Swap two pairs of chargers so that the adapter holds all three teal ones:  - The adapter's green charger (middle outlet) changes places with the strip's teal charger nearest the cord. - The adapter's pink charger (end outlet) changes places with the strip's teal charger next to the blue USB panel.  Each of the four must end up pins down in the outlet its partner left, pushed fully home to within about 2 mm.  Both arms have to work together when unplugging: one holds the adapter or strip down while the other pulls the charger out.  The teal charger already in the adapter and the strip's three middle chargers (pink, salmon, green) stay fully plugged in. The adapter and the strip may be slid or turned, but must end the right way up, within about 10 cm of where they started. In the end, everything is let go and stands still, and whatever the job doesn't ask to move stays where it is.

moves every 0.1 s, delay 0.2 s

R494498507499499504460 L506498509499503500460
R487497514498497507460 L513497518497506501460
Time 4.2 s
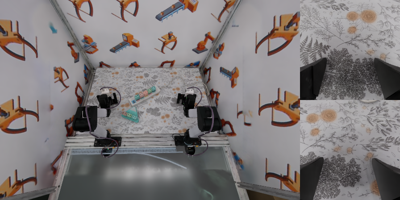C561 R578732384512545589599495489096 L409729381478545587597504523096

R480494522496496511460 L521493529495509502470
R474491529495495514460 L528490537495512502493
R471493526494494515460 L529491534494513502500
R468497522492494516468 L531496529492514503500
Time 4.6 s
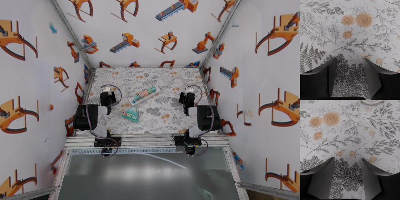C561 R575731388509547588599500490041 L412728386481547586598505519052

R467500518491494517485 L534498526491514503500
R465499519490494518500 L538497527491516503500
R473499513492496513500 L527499518493512502500
R473498512492496513500 L528499517493512502500
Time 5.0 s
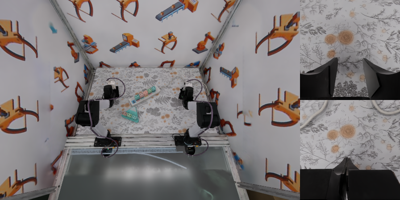C561 R569728395499550586599512494000 L419725396489550586599507509051

R471498511491496514500 L532499517492513502500
R467496516490495516500 L541496524492515503500
R474496511492496513500 L532495517494513502500
R473496509491496513500 L532497513493513502500
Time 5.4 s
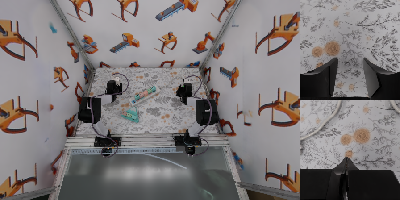C561 R560727400488556582597525496000 L429723404499555584599509496051

R471498508489496514500 L533499511492513503500
R466496512488496516500 L543497516491515503500
R473496508491497512500 L535498511494513502500
R473497505490497512500 L534498507493513502500
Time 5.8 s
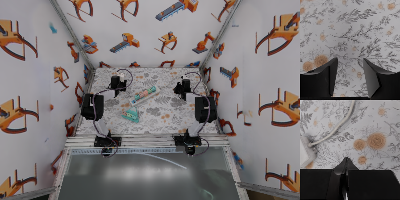C561 R553725404479559578593537497000 L438721410506559581598511484051

R472498504489497513500 L535500505492514503500
R467496508488496515500 L544497510492516503500
R474496505490497512500 L537497505494514502500
R473496503489497512500 L537498501493514502500
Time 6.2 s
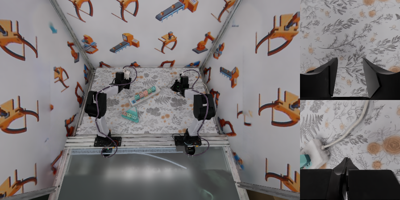C561 R548724407472562574589545496000 L446719414513562577596511475051

R472496502488497513500 L537499498491514503500
R467495504486497515500 L545497502491516503500
R474497502489497511500 L537499498493513502500
R474497499488497511500 L536500493492514503500
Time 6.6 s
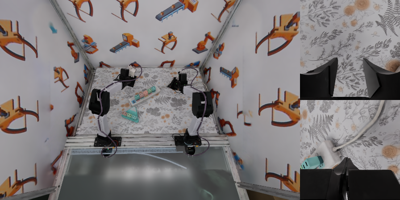C561 R541722410464564568584554493000 L458716417521566572592512463051

R473497498486497512500 L536502490491515504500
R469495501485497514500 L545498492491517504500
R474497499488497511500 L536500491493514502500
R474498496486498511500 L535501486492514502500
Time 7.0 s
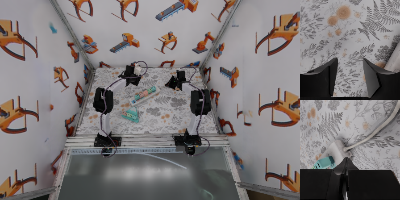C561 R533720412455565561577563489000 L471713418529570566586512450051

R473497495485498512500 L535502483491514503500
R470495498484498513500 L542498484491516503500
R476497496487497510500 L534500484493514503500
R476497494486497510500 L534501478492515503500
